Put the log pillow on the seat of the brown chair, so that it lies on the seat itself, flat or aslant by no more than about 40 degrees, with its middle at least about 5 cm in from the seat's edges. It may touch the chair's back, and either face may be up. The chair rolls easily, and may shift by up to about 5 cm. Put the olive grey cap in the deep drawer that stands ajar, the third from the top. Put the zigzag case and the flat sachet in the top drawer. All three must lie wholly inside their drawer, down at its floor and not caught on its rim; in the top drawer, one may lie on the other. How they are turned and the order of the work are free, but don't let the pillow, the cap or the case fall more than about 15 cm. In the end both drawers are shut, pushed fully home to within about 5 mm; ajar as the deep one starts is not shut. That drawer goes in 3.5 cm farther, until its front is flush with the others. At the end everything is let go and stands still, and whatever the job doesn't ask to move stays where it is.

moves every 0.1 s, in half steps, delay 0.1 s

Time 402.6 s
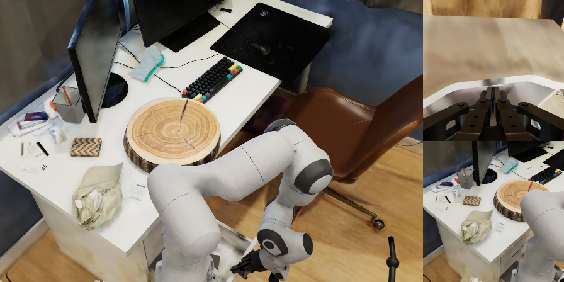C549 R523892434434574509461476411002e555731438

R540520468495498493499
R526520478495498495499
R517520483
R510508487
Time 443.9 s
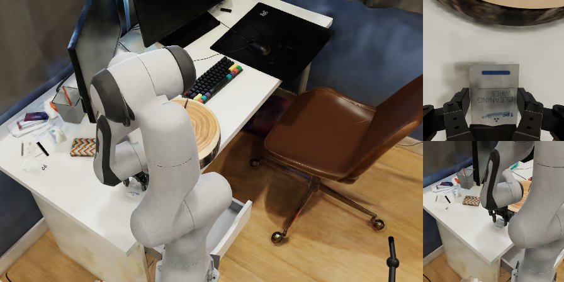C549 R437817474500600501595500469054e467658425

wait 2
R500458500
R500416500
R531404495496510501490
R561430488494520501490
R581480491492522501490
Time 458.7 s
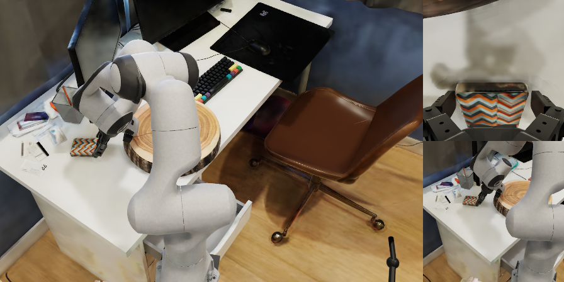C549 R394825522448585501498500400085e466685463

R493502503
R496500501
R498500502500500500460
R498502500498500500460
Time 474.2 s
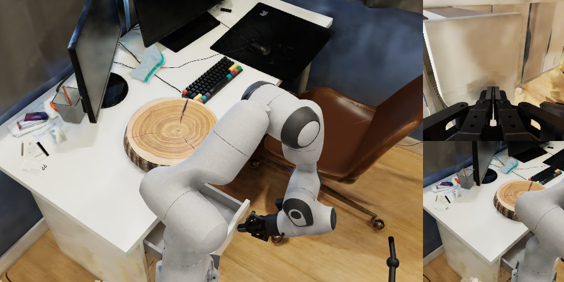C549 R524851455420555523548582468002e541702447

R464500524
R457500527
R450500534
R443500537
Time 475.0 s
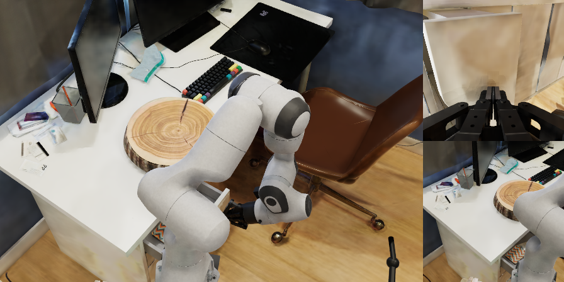C549 R505851468420555522548582468002e534699453

R443502539
R443502539
R443500539
R445500538
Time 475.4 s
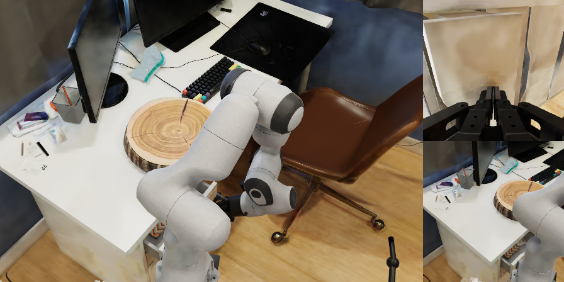C549 R495852474420555522548582468002e530699456

R466500523
R470500521
R472500520
R466500525
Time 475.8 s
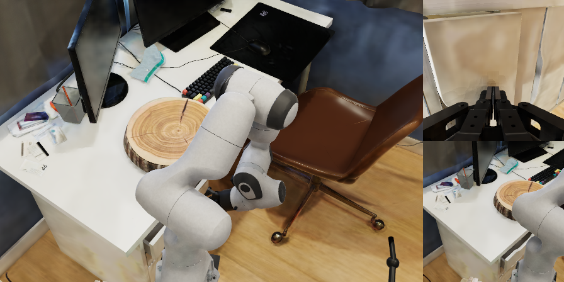C549 R487852480420556522548582468002e527699459

R474500520
R481500515
R486500510
R484502514
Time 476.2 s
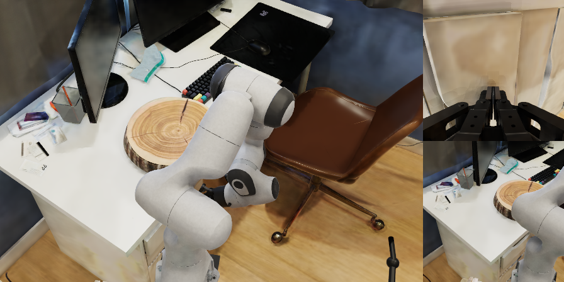C549 R483852482420556522548582468002e525699460

R481502515
R484502514
R486502512
R486502512
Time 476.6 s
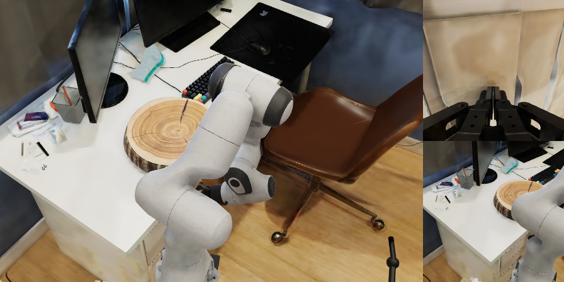C549 R480852484420556522548582468002e524699461

R488502510
R490500509
R490500509
R490500509
R490500509
R490500509
R490500509
R490500509
R490500509
R521470506499502496499
R552440503499504494499
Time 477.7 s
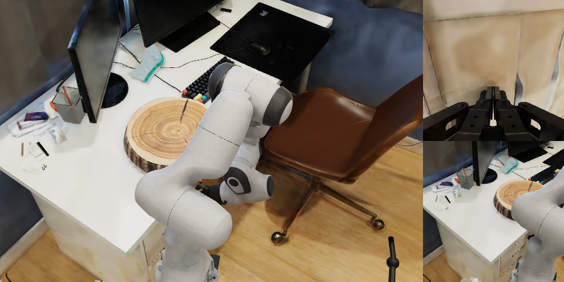C549 R480851485420556523548581467002e523695459

R569404501498504488499
R559396498498504489499
R533394509496504485499
R523392520495504483499
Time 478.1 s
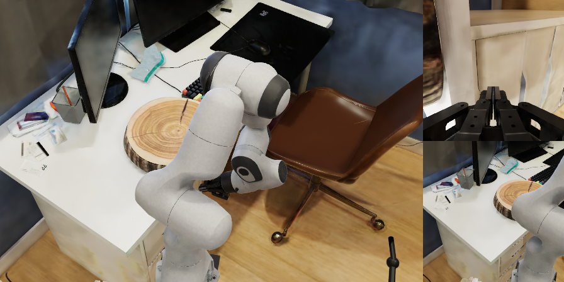C549 R493831487427563525554577465002e515677448

R516388529495506481499
R511390532495506481499
R498412550495508479499
R485428568494508477499
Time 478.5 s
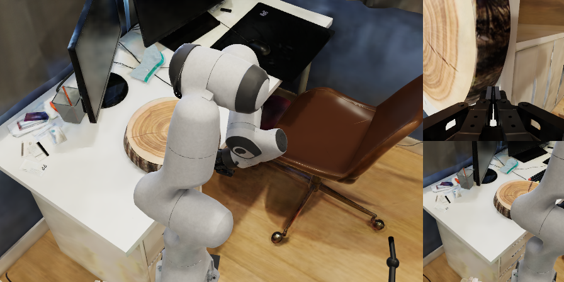C549 R496808495438573527562567460002e501662434

R472458574494506477499
R473478566495506481499
R479492553496506487499
R491496533499504492499
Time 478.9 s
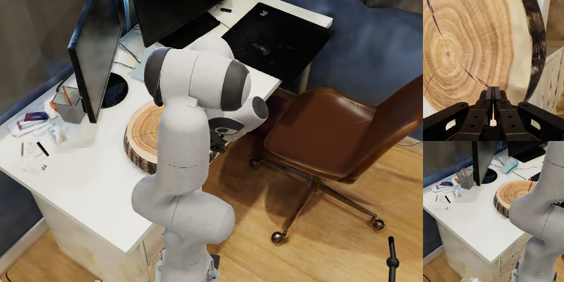C549 R490802508449581527568558455002e492658429

R489496531499502492499
R490498527499504494499
R487496532499502494499
R490498525499502494499
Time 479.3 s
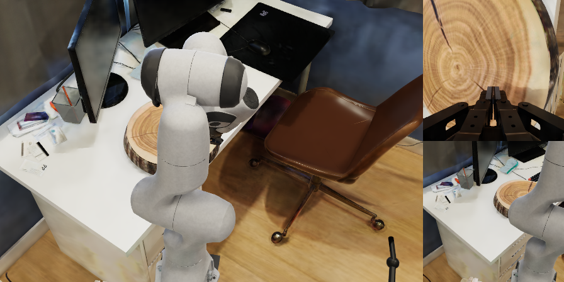C549 R487800515454584528570554453002e491658430

R495498517497502493499
R495498515
R493498515499500496499
R498500514
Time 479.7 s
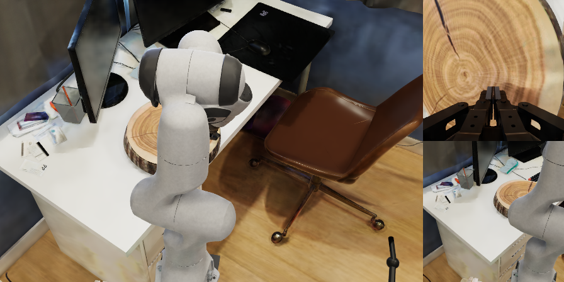C549 R486800518457586527571551452002e489658431

R496500513499502496499
R496500513
R497502508
hold
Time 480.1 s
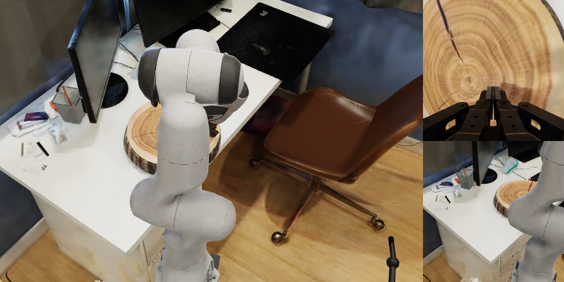C549 R485799520458587528572550451002e489659432

hold
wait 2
R502524500
R502548500
R502552502
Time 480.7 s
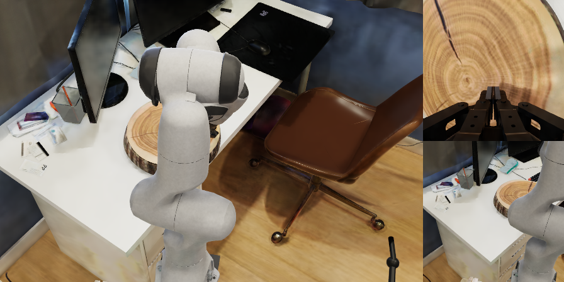C549 R485804520458587527572549451002e490660434

R501532504
R501512504
R502516498
R507514493
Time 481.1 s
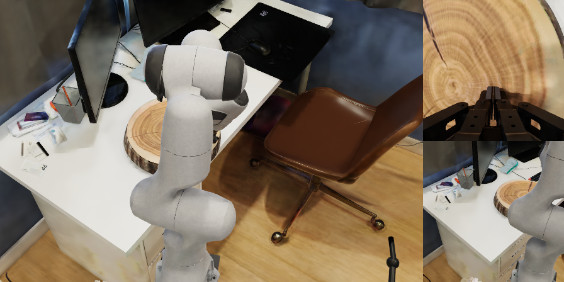C549 R485808521458587528572550452002e492662439

R514512490
R523510482
R532510475
R540510468
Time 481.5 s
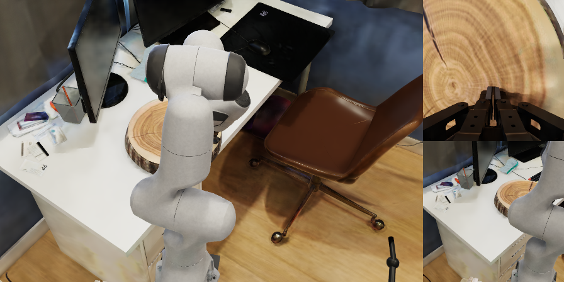C549 R488808520458586528571551452002e492662439

R542512464
R541514462
R541514462
R550494456507500509514
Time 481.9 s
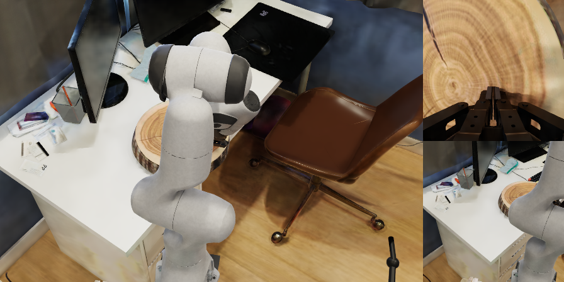C549 R495808515458586529571551452002e495661435

R559472451515500521500
R567468448521500530520
R559474459523498532512
R544504467521498532527
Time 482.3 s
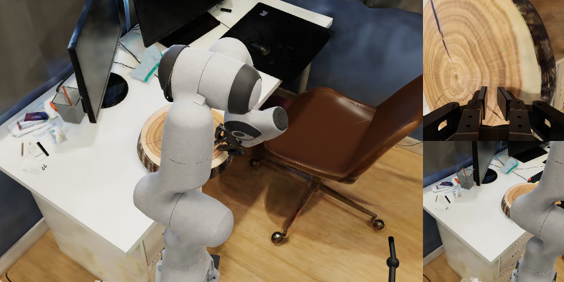C549 R507802506443573539560569459020e502661431

R546524469521498532523
R534542479521500532540
R519548493523500532535
R497556508523498530540
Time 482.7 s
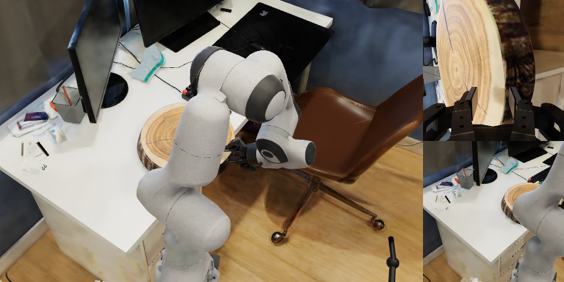C549 R514809500429551548542586471046e517670437

R490554514520500528539
R492536513513500518531
R485516518513500518523
R478500521515500521515
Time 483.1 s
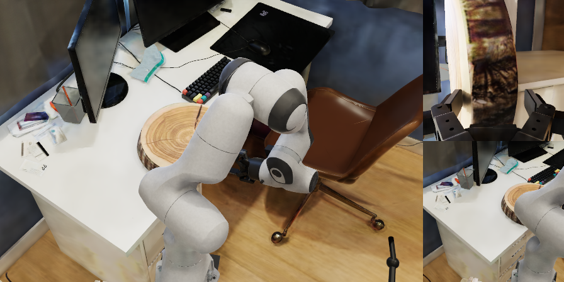C549 R512818502422533552528594481079e530684444

R477506518515500521506
R484510512512502516500
R488498514508500511500
R490494514507500509500
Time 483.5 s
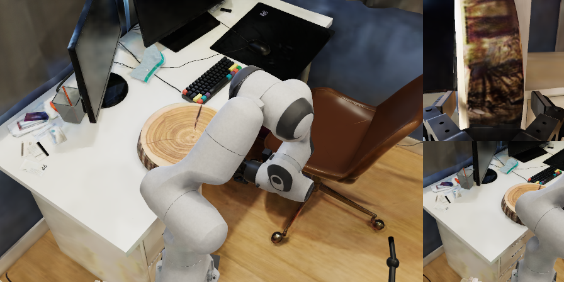C549 R508819505419519555515598490085e535692446

R488498512507500509500
R489500508507500509500
R490500509509502510500
R492498509507500507500
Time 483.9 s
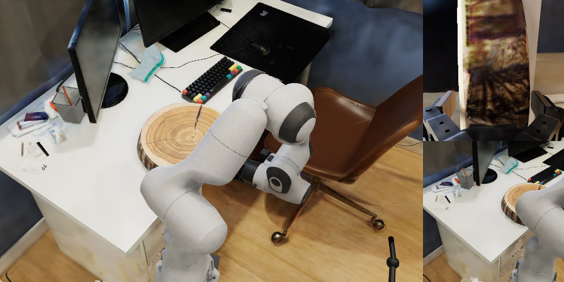C549 R505818507417511555509599494085e537695447

R497500506503500505460
R500500502500500500460
R500496500500500500460
R500496500500500500460
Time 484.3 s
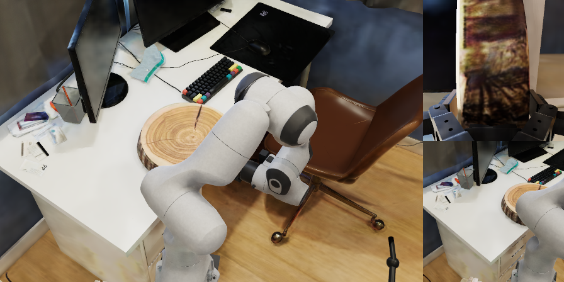C549 R505818508417509556507600495065e538697447

R500498500500500500460
R500502500498500498460
R500502500498500498460
R500502500498500498460
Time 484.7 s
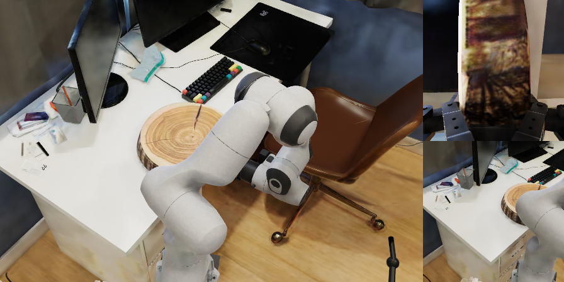C549 R505818508417509556507600495055e538697447

R500502500500500500460
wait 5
R507472497502502500490
R513440496504504503490
R519416493503508505490
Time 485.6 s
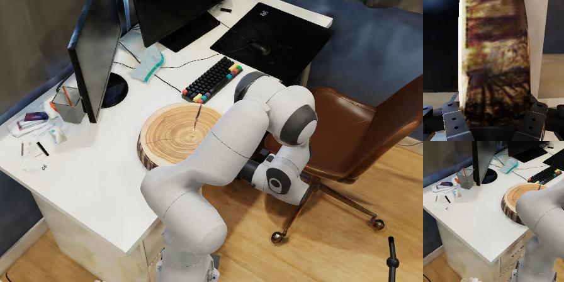C549 R505816507418509556508600495055e538695446

R519410493505508509490
R537430494505516509490
R561440498505524507490
R577460500503530505490
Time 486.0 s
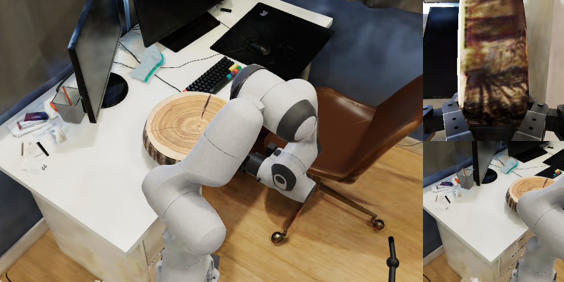C549 R512803507423507563505600496055e535686440

R573474502503528505490
R560490508503526505490
R562492508504524503490
R570488507502526500490
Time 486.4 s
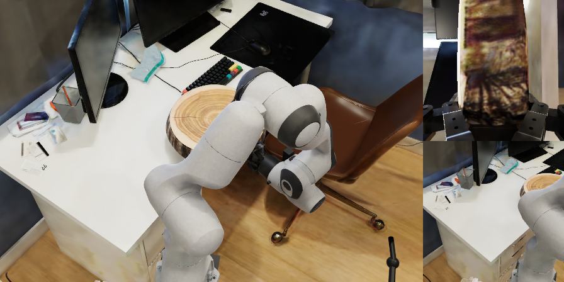C549 R527801507437506577504600495055e537683435

R572486506502526502490
R568486507504526503490
R566488507504526503490
R566490507504526501490
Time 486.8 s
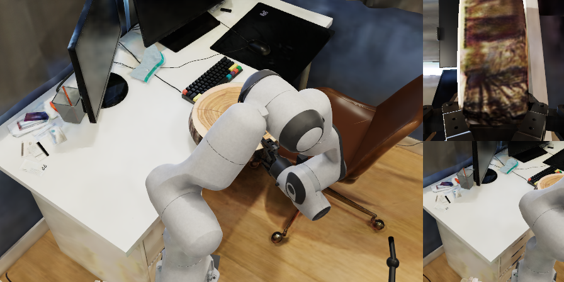C549 R544801508455507589503600494055e539683431

R568490505504526501490
R570488507504526501490
R570488507504524503490
R567490509504524503490
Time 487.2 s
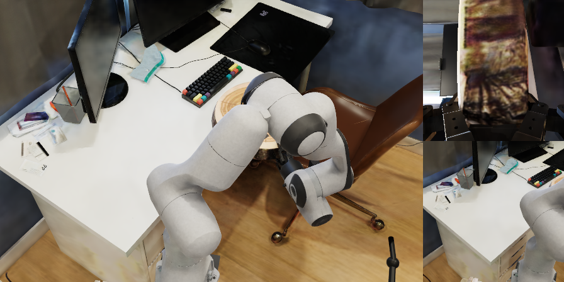C549 R558802509472508596502600493055e540684430

R571494512504526501490
R569496511504526501490
R564500517504524501490
R565506521504526501490
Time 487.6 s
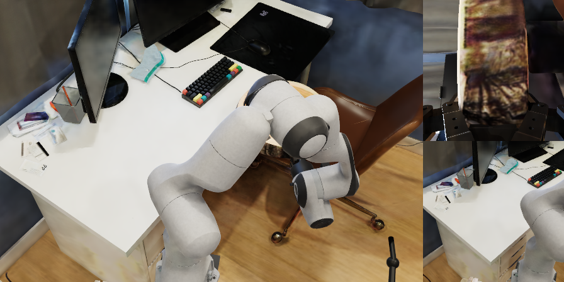C549 R572803510490508599501600492055e542686430

R565510523502526500490
R558518528502522500490
R551526533502520498490
R547530536504518499490
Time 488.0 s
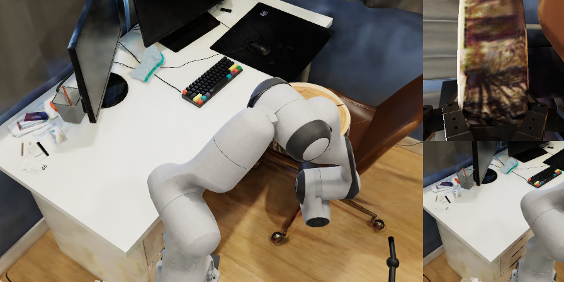C549 R585810515507510599500600490055e544691432

R538538541502516500490
R532538542502514500490
R529538543502512498490
R519542544502508498490
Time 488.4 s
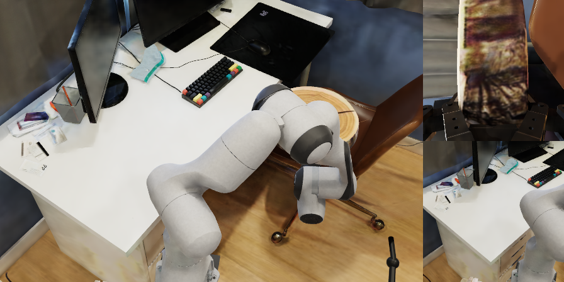C549 R590820523517511598498599489055e547700437

R518544541502508500490
R515542543502506500490
R515542547502506498490
R515544545502506500490
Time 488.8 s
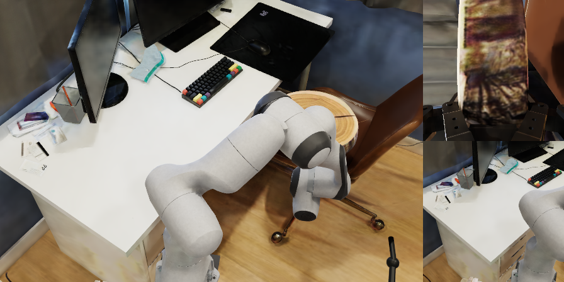C549 R592832530521513597498599487055e549712442

R515542545502508500490
R513544545502506498490
R515544545502506498490
R517544545502506500490
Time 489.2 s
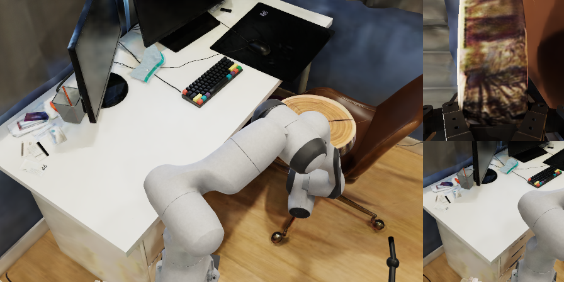C549 R594844539525515596497599485055e548724446

R515544543502506500490
R515544545502506500490
R514546541502506500490
R513552534
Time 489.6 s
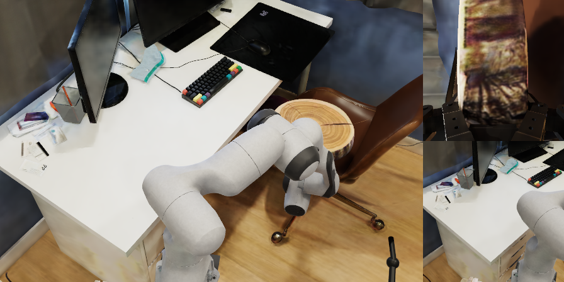C549 R595855545528517594495599484055e547735450

R512552528502504498490
R511532518
R508526511500502500490
R509522510
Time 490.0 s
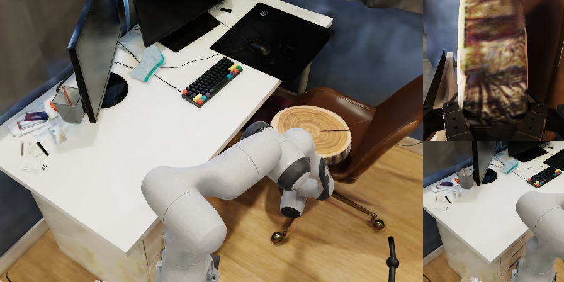C549 R595867549530519594495598482055e543750452

R509530508
R505516509504500499490
R505506507
R509498508502500500490
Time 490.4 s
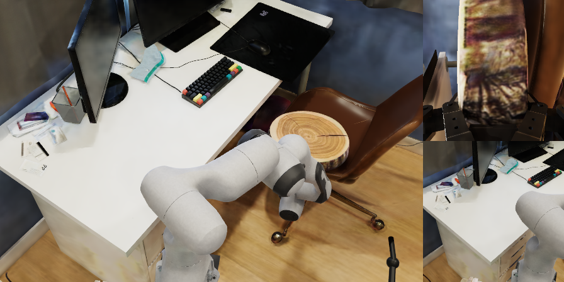C549 R595873549530520593495598480055e541756451

R507506507
R503508507
R503508505
R503508505
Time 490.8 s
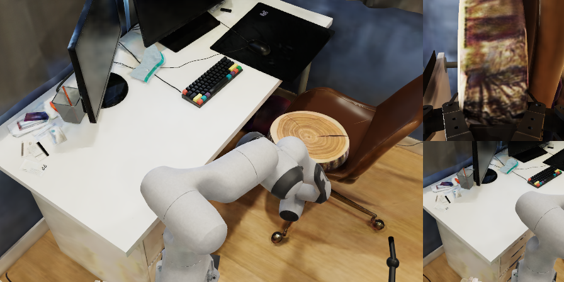C549 R595876550530520593494598481055e540759451

R504510503498500500490
R502512502
R502508502
R502506500
